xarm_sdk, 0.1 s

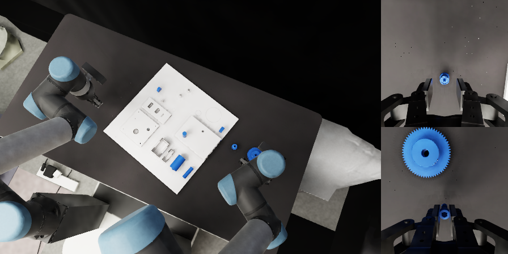R 445 -401 47, 0 0 -100, -29 -96 0, 11. L 471 259 53, 0 0 -100, -30 -96 0, 30. Camera 269 -231 1130, 22 9 -97, 39 -92 0
right.set_servo_cartesian([445.3, -401.3, 46.5, 179.9, 0.0, -17.0])
right.set_gripper_position(113)
left.set_servo_cartesian([470.9, 259.1, 52.6, 180.0, 0.2, -17.2])
left.set_gripper_position(300)

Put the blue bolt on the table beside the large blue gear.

right.set_servo_cartesian([445.4, -400.0, 36.6, 180.0, 0.2, -17.0])
right.set_gripper_position(0)
left.set_servo_cartesian([470.8, 259.1, 52.7, 180.0, 0.1, -17.1])
left.set_gripper_position(301)
